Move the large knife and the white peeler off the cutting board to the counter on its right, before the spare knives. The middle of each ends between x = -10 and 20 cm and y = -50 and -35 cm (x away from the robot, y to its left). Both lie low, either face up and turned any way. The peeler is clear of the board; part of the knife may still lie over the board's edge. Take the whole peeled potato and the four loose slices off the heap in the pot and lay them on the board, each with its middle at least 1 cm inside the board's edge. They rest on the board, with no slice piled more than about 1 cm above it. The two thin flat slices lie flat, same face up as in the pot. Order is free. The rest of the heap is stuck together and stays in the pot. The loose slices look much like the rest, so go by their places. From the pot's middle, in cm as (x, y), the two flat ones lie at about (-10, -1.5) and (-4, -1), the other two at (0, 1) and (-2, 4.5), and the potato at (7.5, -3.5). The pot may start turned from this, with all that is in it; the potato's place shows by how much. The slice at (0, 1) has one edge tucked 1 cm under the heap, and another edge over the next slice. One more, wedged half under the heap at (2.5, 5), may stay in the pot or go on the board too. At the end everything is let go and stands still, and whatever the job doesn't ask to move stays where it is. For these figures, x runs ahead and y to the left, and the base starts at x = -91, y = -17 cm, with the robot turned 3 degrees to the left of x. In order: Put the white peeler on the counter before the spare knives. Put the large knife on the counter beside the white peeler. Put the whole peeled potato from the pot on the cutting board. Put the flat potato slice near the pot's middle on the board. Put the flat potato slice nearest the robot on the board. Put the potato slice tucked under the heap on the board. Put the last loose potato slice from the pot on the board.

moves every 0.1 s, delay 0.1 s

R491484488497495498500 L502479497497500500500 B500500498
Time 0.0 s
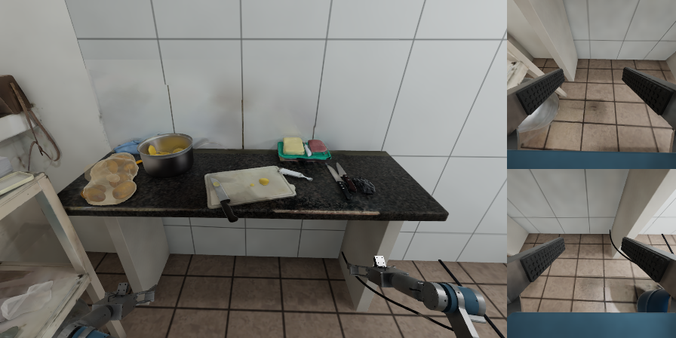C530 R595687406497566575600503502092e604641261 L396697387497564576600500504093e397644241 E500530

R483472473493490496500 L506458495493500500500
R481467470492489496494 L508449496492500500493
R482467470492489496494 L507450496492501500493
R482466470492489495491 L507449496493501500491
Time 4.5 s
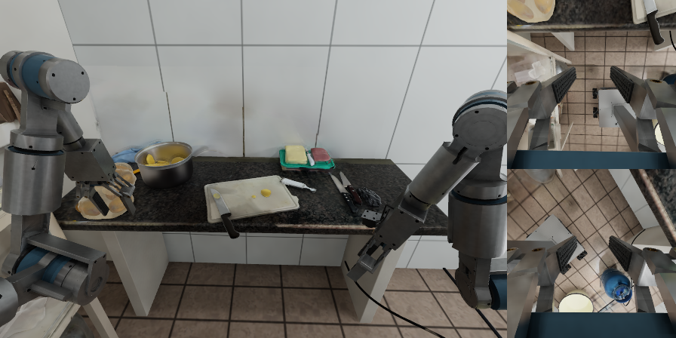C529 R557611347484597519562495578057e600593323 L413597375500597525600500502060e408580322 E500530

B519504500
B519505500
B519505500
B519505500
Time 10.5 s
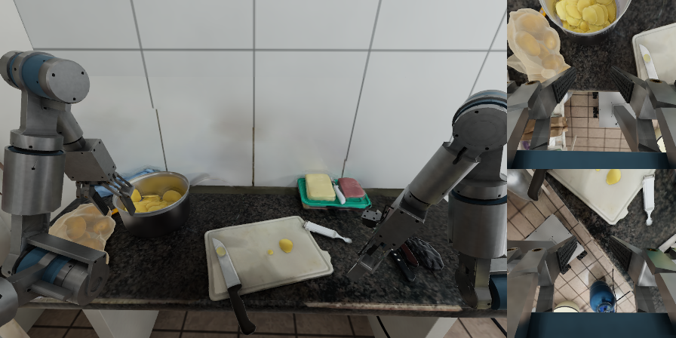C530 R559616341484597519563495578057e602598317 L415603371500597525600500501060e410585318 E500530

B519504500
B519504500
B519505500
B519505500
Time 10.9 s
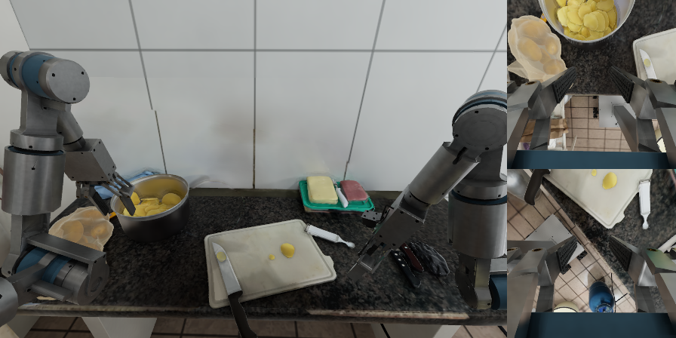C530 R558615344484597519563495577057e601598320 L414602375500597525600500500060e409585323 E500530

B519505500
B520504500
B520504500
B520504500
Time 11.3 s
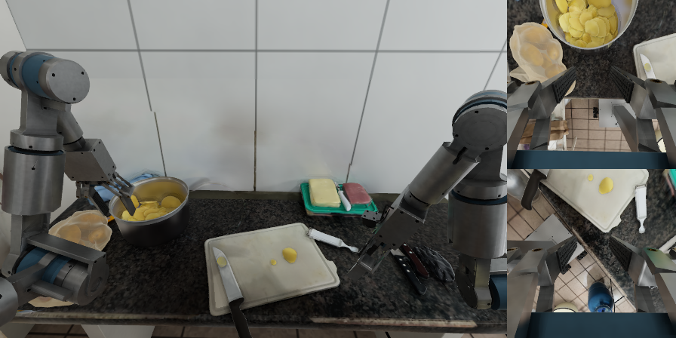C529 R555615343484597519563495578057e599598320 L412602373500597525600500501060e406585321 E500530

B519504500
B519504500
B519505500
B519505500
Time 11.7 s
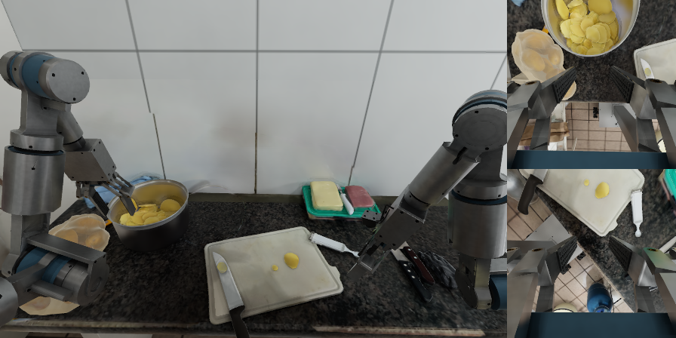C530 R556619341484597519563495577057e599601317 L413605372500597525600500500060e407588320 E500530

B519505500
B520504500
B520504500
B520504500
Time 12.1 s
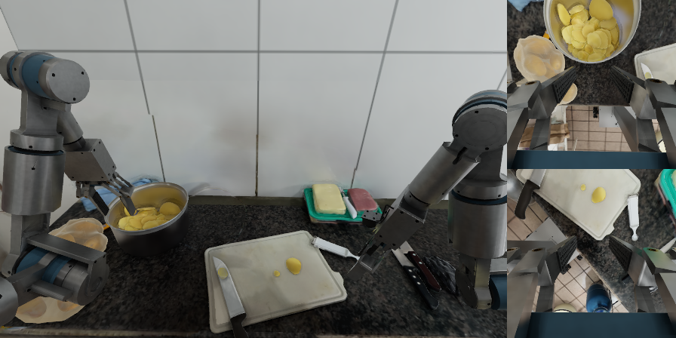C530 R559613344484597519563495578057e602595320 L415599374500597525600500501060e409582321 E500530

B519504500
B519505500
B519505500
B519505500
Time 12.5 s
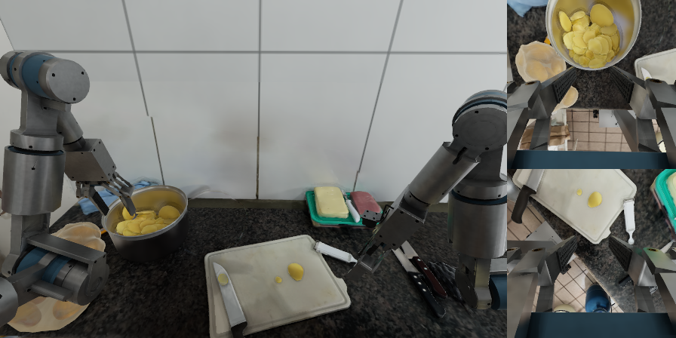C530 R562620340484597519563495578057e605603316 L418607370500597525600500501060e413590317 E500530

B519504500
B519504500
B519504500
B519504500
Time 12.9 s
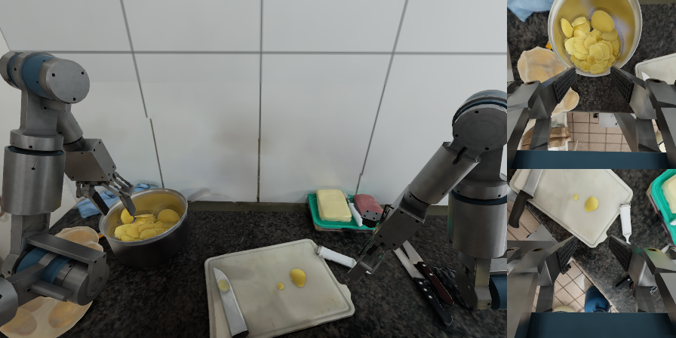C529 R560615343484597519563495577057e603598319 L416602373500597525600500500060e411584320 E500530

B520504500
B520504500
B520505500
B519505500
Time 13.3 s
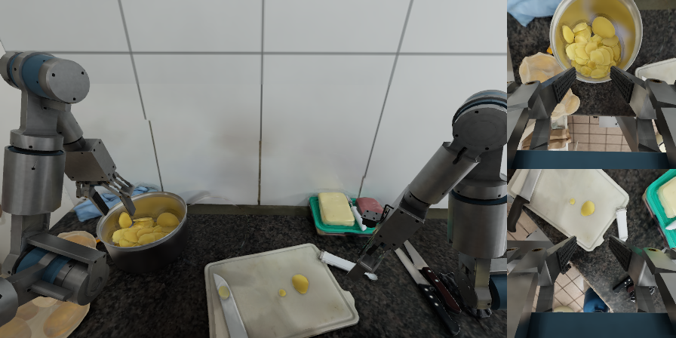C530 R560615341484597519563495577057e603597316 L416601371500597525600500500060e411584319 E500530

B519505500
B519504500
B519504500
B519504500
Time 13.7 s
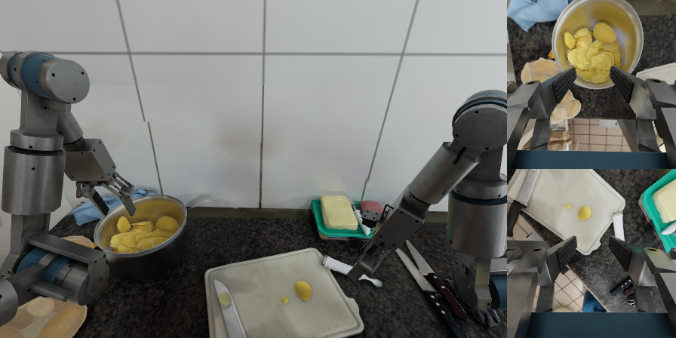C530 R559618342484597519563495577057e602601318 L415605373500597525600500500060e409587321 E500530

B519504500
B519505500
B520505500
B520505500
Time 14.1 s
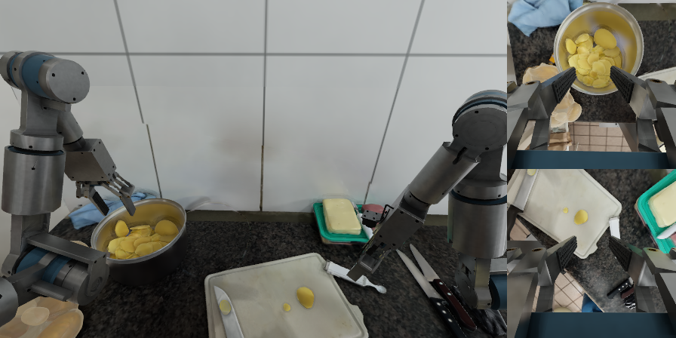C530 R560617343484597519562495578057e604600319 L416604372500597525600500501060e411587319 E500530

B515504500
B510503500
B505502500
hold
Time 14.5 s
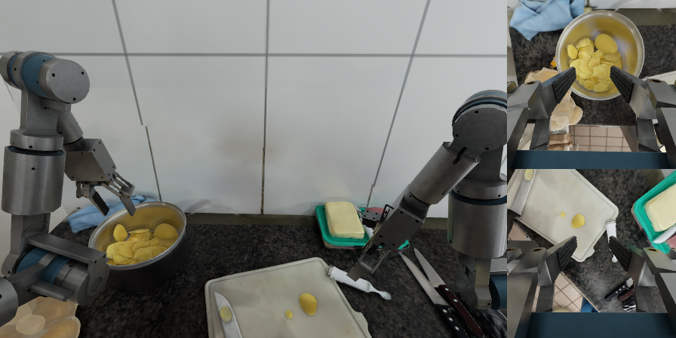C530 R553613340484597519562495578057e596596317 L409600369500597525600500501060e404582317 E500530

hold
hold
R500502502e501502499
R500510509498498501500e502507496
R502521517497497501500e504514492
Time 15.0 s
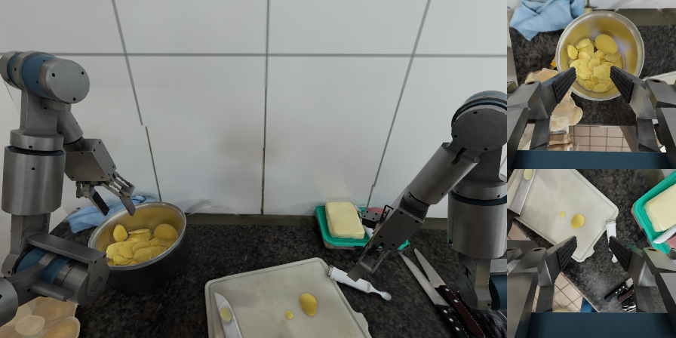C530 R553614341484597518561495579057e597597316 L409600369500597525600500501060e404582317 E500530

R507531522496496500500e505519489
R513540525496495498500e506522486
R519548525496495497500e507523484
R524551521496495496500e507522484
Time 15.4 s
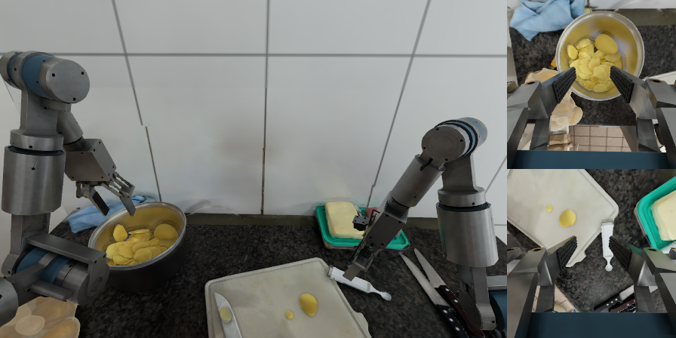C530 R557628351484598512554498584057e599604311 L409600369500597525600500501060e404582317 E500530

R526548516496495495500e506519485
R524540511496495495500e505514488
R516525505498497497500e503508493
R506509502e501503497
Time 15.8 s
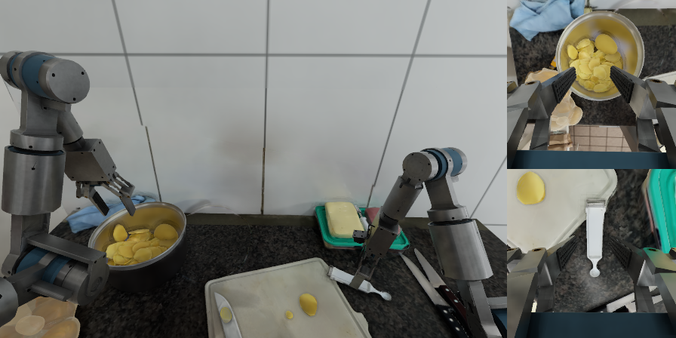C530 R566646357490599506547499588057e601612306 L409600369500597525600500501060e404582317 E500530

R501502500
hold
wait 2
R500501501499501500500
R500503501
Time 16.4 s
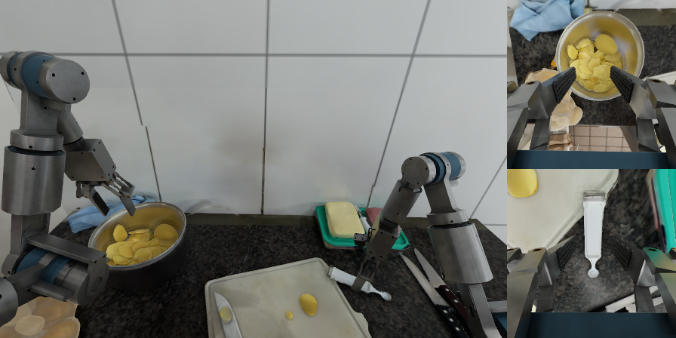C530 R567648357491599506547499588057e602613305 L409600369500597525600500501060e404582317 E500530

R499503501500502500500
R499503501
R499502500
R500502500
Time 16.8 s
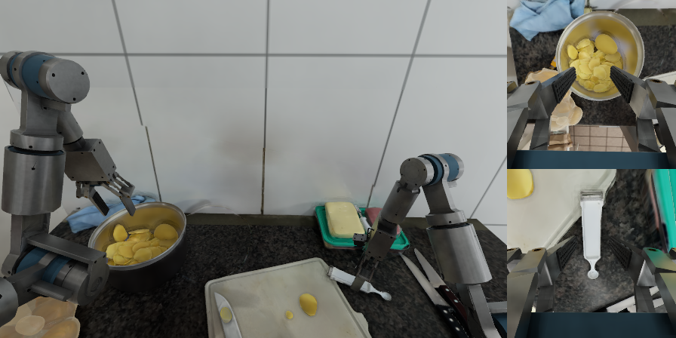C530 R567649358491599506549500587057e601613305 L409600369500597525600500501060e404582317 E500530

R500504500
R500504500
R500504500
R500504500
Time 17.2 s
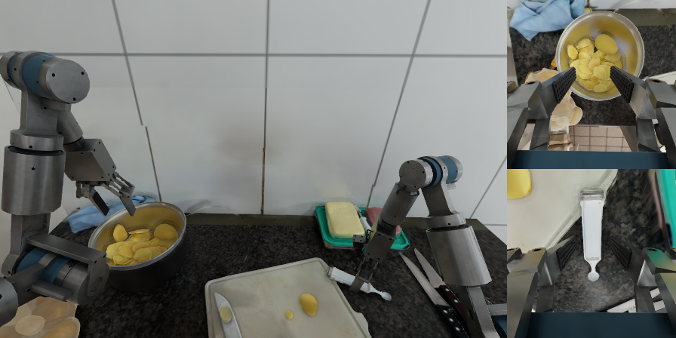C530 R567651358491599506549500587057e601614304 L409600369500597525600500501060e404582317 E500530

R500504500
R500503500
R500501500500501500460
R500500500500501500460
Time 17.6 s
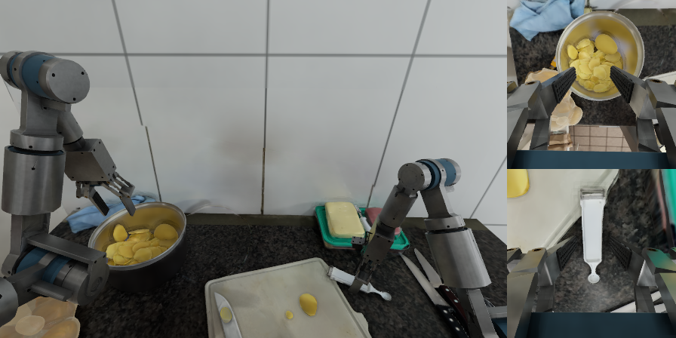C530 R566652358491599506549500587051e601615304 L409600369500597525600500501060e404582317 E500530

R500500500500500500470
R500500500500500500481
R500500499500500500481
R500500500500500500481
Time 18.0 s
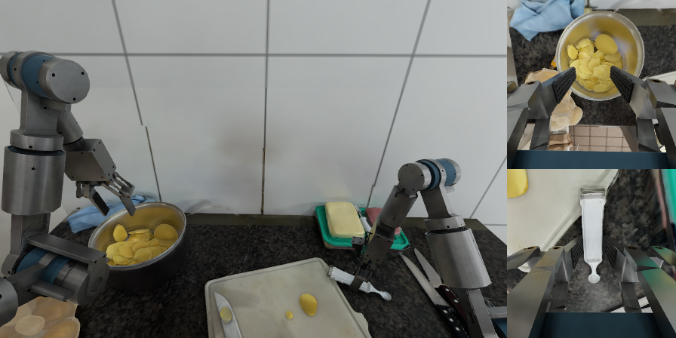C530 R567652358491599506550500587035e601615304 L409600369500597525600500501060e404582317 E500530

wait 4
R500496500
R500491500
R500481500
R500472500
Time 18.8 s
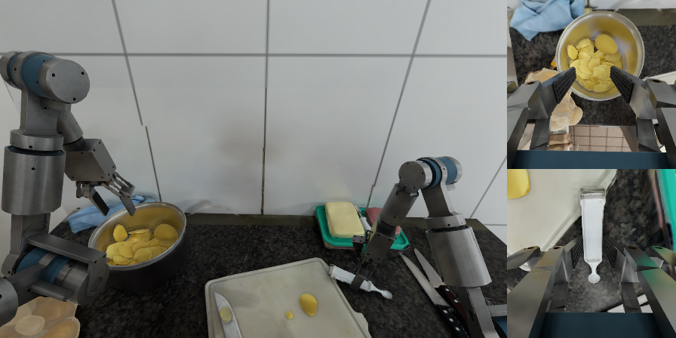C530 R567650358491599506550499587035e602613305 L409600369500597525600500501060e404582317 E500530

R519469497500508500490
R538470493499516499490
R527483495499511499490
R508495499
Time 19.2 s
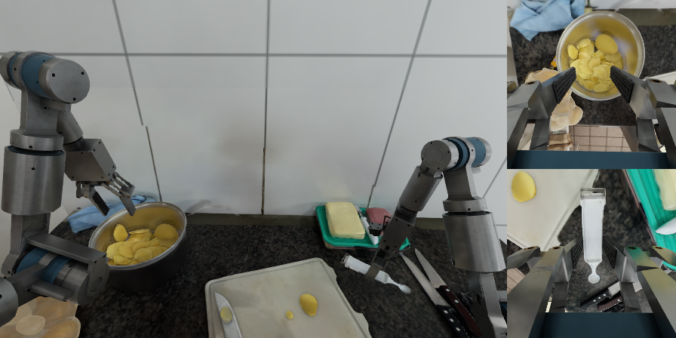C530 R576639356492600506561500579035e604608308 L409600369500597525600500501060e404582317 E500530

R501499500
hold
R504503500500505500490e501503497
R516511499499518500490e504510491
R530520497498532500490e507517484
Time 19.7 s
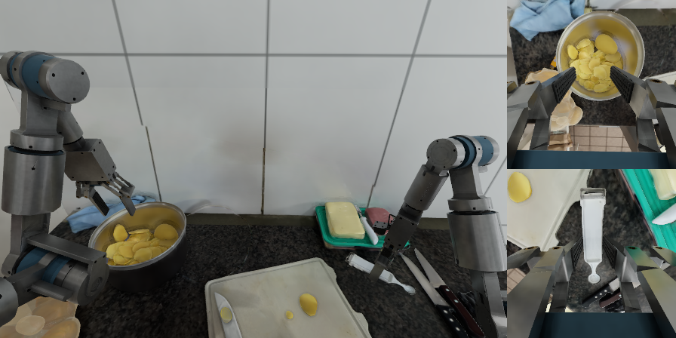C530 R578639356493600506568500574035e605609307 L409600369500597525600500501060e404582317 E500530

R540526494498541499490e509521479
R545527490498543499490e509521477
R541524489498537498490e508517480
R527516491498524498490e506511487
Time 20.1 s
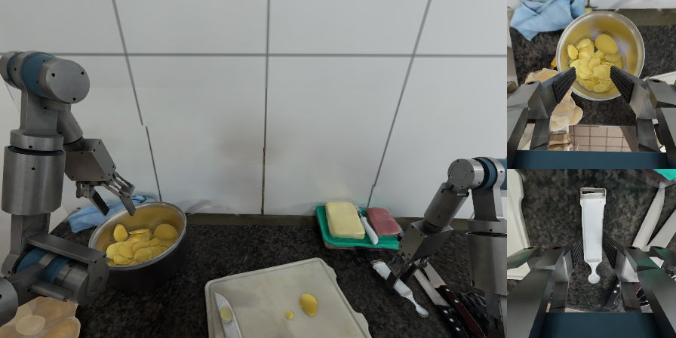C530 R595649354498600506597501524035e608616300 L409600369500597525600500501060e404582317 E500530

R511506496500509499490e502504495
R502500499
hold
hold
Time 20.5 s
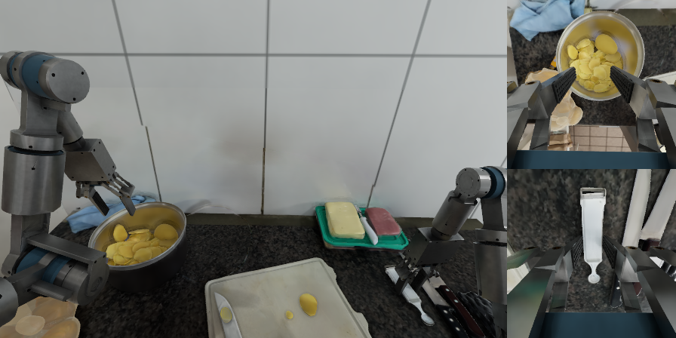C530 R599652353500600506600500509035e610619297 L409600369500597525600500501060e404582317 E500530

hold
R501501501
R500502501499500501490
R500502501
R500502500
R500503500
